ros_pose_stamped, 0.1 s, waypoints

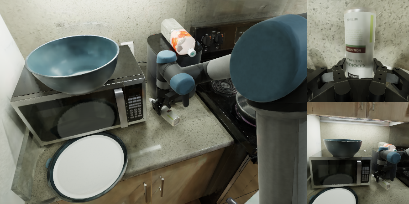R 621 12 61, 0 0 -100, -6 100 0, 50. Camera 124 418 683, 61 -42 -67, -57 -82 0
pose: {position: {x: 0.6214, y: 0.0121, z: 0.0613}, orientation: {x: -0.028, y: 1.000, z: -0.002, w: 0.001}}
gripper: {position: 0.0501}

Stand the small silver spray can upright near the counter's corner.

pose: {position: {x: 0.6201, y: 0.0116, z: 0.0630}, orientation: {x: -0.029, y: 1.000, z: -0.003, w: -0.002}}
gripper: {position: 0.0102}
